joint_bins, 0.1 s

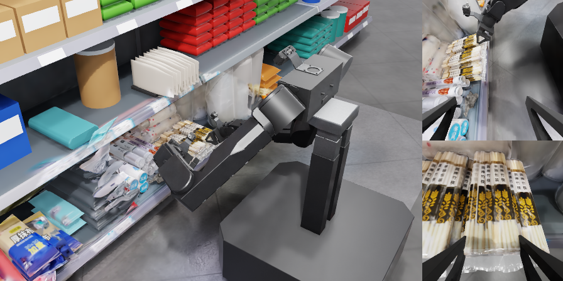R joints -15 7 20 -68 -14 -15 27, 642 -177 112, 79 -1 -61, 0 -100 1, 68. L joints 34 -47 -50 87 12 -51 3, 524 159 248, 20 -79 -57, -94 1 -34, 96. Torso joints 272. Base. Camera -411 1288 1325, 48 -67 -56, -81 -58 0

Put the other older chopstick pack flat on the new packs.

128 128 128 128 128 128 128 83 128 128 128 128 128 128 128 246 128 128 128 128
